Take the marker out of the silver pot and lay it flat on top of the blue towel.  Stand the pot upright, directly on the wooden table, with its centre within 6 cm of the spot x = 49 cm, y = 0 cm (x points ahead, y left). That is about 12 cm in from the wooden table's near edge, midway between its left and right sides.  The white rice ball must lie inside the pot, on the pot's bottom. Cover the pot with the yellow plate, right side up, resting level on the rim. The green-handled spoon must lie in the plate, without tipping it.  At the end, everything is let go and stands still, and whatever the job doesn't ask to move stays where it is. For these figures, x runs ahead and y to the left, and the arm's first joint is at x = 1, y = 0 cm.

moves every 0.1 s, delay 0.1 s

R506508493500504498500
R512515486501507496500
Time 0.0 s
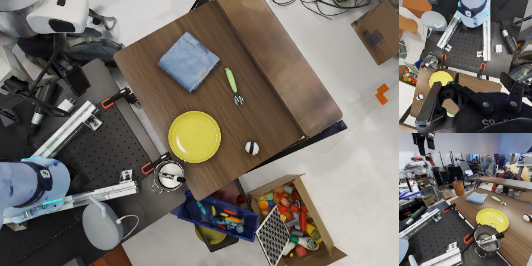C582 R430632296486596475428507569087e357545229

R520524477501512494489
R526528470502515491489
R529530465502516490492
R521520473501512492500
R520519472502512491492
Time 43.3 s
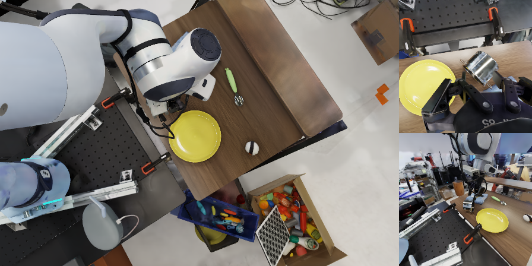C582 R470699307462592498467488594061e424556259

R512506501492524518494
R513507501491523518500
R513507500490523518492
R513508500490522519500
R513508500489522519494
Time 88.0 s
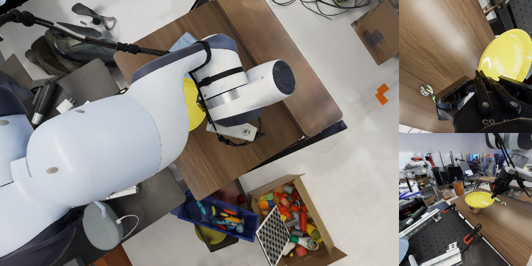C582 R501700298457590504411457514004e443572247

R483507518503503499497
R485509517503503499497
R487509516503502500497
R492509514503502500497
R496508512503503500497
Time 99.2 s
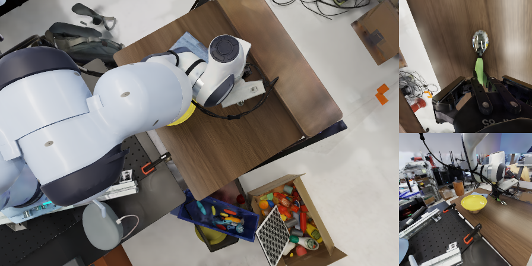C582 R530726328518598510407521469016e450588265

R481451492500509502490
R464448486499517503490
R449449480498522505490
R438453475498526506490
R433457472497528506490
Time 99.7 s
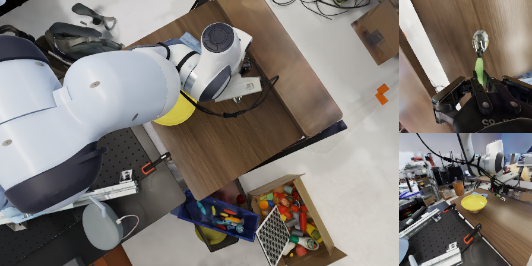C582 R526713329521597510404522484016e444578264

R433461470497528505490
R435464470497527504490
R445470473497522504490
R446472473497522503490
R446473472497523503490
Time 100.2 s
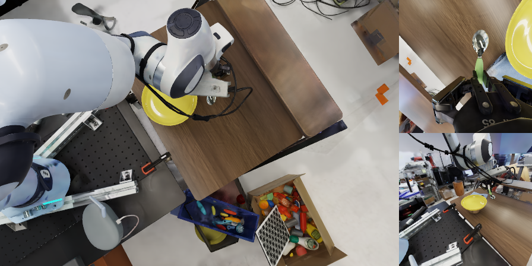C582 R509703324520598503403520513016e430563265

R451477474497520503490
R449478474498520502490
R446478474498522502490
R451481475498520502490
R448486474497520501490
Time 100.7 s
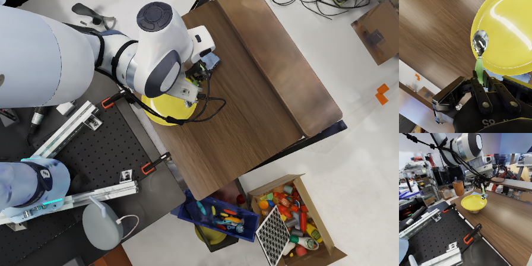C582 R495697320520598498409519537016e420555264

R447490473497522501490
R452493475497519500490
R462503477497516500490
R473511479497513500490
R481516482497511500490
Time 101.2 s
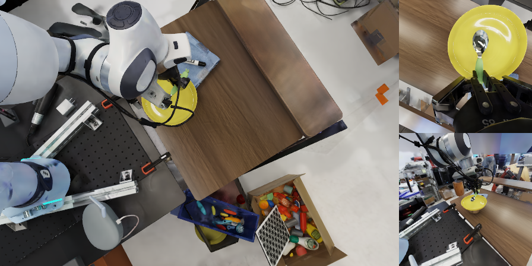C582 R481697316519598494420519557016e412551263

R487515486498508500490
R490515491499505500490
R493515494
R494514495
R495512495
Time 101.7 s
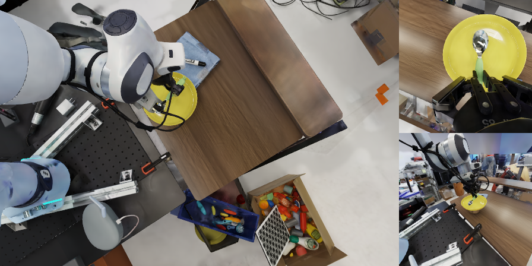C582 R478702313519598491425520563016e413552265

R496510496
R497509496
R497509497
R498508497
R498505498
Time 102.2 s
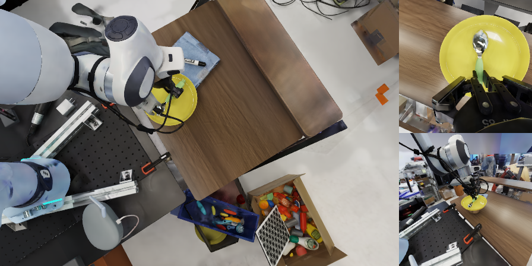C582 R477706312519598491425520563016e415554267

R499503498
R499501498
R499500498
R499500498
R499500498
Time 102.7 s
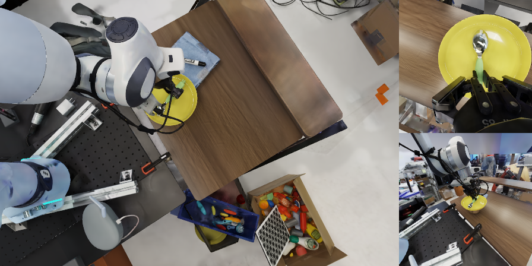C582 R477707312519598491425520563016e416554267

R499500498
R499500498
R499500498
R499500498
R499500498
R499500498
R499500498
R499500498499500500522
R499500498499500500522
R499500498499500500522
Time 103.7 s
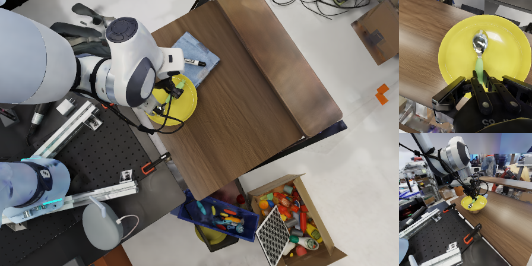C582 R477707312519598491425520563021e416554267

R499500498499500500512
hold
hold
hold
hold
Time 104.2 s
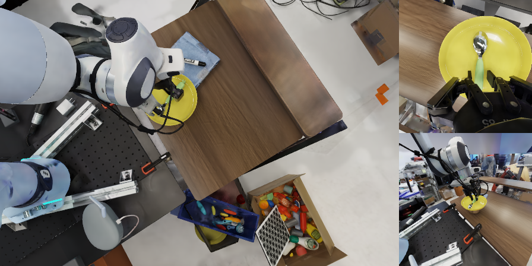C582 R477707311519598490425521563038e416554267

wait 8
R500490500
R500481500
R500464501500500500515
R498450501501500501515
R495439501501499501533
R494434498501499502523
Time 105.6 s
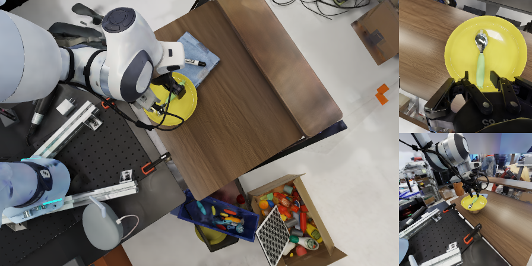C582 R478699312520597489426522563052e411551264

R493440495501499502534
R493447494501499502526
R493467494501499502516
R494483495501498502507
R494495497502498502500
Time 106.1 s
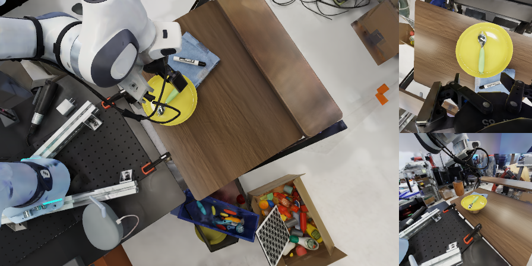C582 R478679312520597488426523563087e398544256

R495501498502499503500
R496501500502499503500
R497500501502499502500
hold
hold
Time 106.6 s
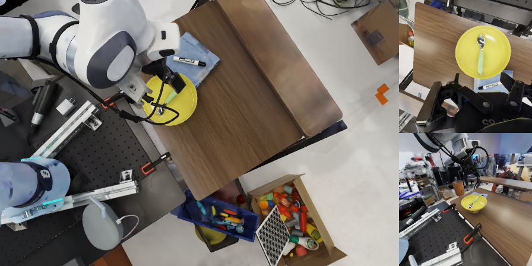C582 R477679311519598489425522563087e397544255

hold
hold
hold
hold
hold
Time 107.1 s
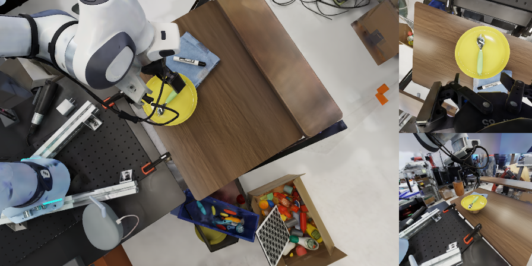C582 R476679311518598489425521563087e396544255

hold
hold
hold
hold
hold
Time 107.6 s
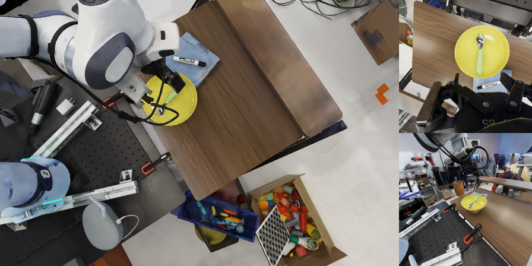C582 R476679312519598490425521563087e396544255

hold
hold
hold
hold
hold
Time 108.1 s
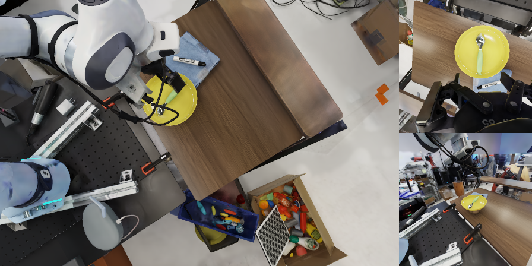C582 R476679312519598490425521563087e396544255

hold
hold
hold
hold
hold
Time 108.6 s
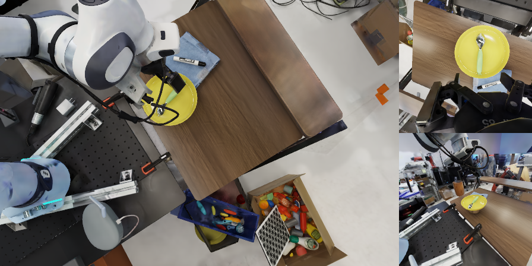C582 R476679312519598490425521563087e396544255

done
